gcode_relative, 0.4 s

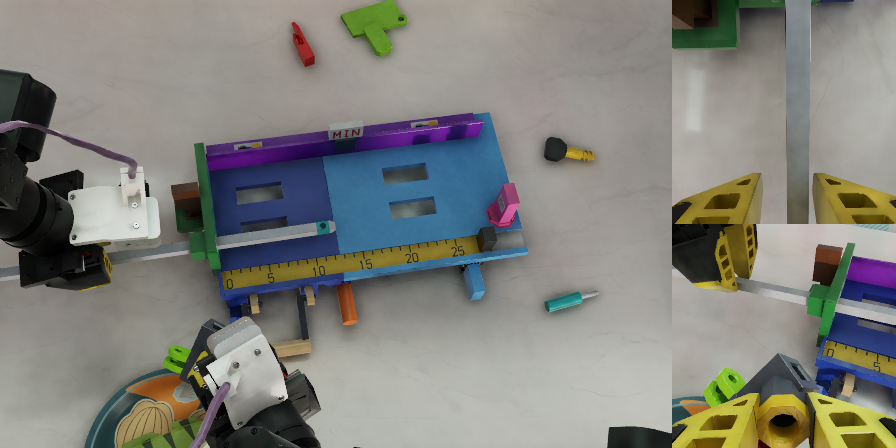R 207 71 99, 79 47 -39, 52 -86 1, 22. L 320 198 74, 7 -32 -95, -99 -13 -3, 25. Camera 3 2 859, 40 -5 -91, -3 -100 4

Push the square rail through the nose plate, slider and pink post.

T1 G91 G1 X0.0 Y0.0 Z0.0 A0.0 B0.0 C0.0 S0.0
T2 G91 G1 X0.1 Y0.4 Z-0.1 A-0.1 B-0.2 C0.0 S26.0
